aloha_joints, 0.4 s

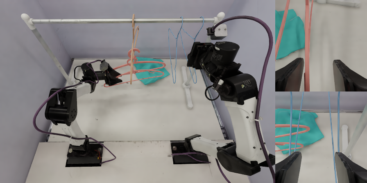R joints 17 69 102 -49 18 4, 316 -251 455, 97 -1 -25, -1 -100 2, 43. L joints -5 106 59 45 78 0, 397 106 195, 12 -99 -1, -99 -12 3, 37. Camera -105 14 851, 52 -2 -86, -2 -100 2
[-0.092, 1.842, 1.035, 0.788, 1.360, -0.005, 0.43, 0.303, 1.204, 1.786, -0.847, 0.307, 0.071, 0.50]

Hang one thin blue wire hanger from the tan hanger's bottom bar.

[-0.072, 1.811, 1.121, 0.645, 1.390, 0.005, 0.51, 0.404, 1.414, 1.946, -0.772, 0.450, 0.118, 0.52]
